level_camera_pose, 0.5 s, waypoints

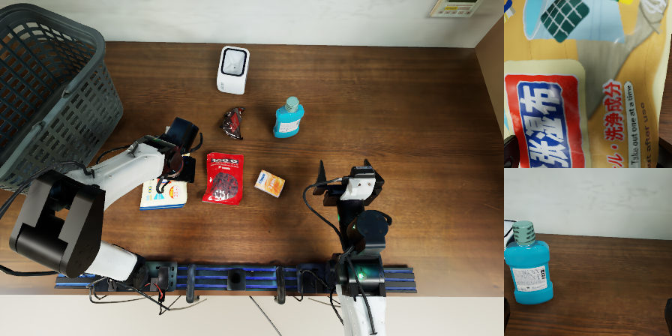R 221 660 269, 0 9 100, 100 -4 0, 96. L -211 808 307, -22 95 24, 97 22 0, 77. Camera 843, 1 93 37, 100 -1 0
R555665317500509600600496500096 L447702327478595524597522500077

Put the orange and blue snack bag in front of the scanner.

L448700328479594527598522499071
